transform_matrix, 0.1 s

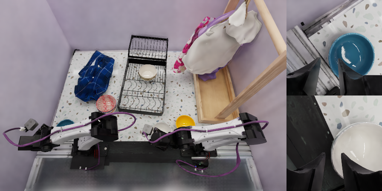R 36 -73 64, 30 47 -83, 91 -39 11, 33. L 57 493 85, 50 51 -70, 81 -57 17, 34. Camera -178 4 944, 49 0 -87, 0 -100 0
right matrix: 0.276 0.913 0.299 0.036 0.793 -0.392 0.466 -0.073 0.543 0.109 -0.833 0.064; gripper: 0.033
left matrix: 0.309 0.807 0.502 0.057 0.646 -0.566 0.513 0.493 0.698 0.166 -0.696 0.085; gripper: 0.034

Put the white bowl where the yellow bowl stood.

right matrix: 0.283 0.910 0.303 0.037 0.789 -0.401 0.467 -0.073 0.546 0.107 -0.831 0.064; gripper: 0.030
left matrix: 0.310 0.808 0.501 0.057 0.646 -0.565 0.513 0.493 0.698 0.164 -0.697 0.085; gripper: 0.035
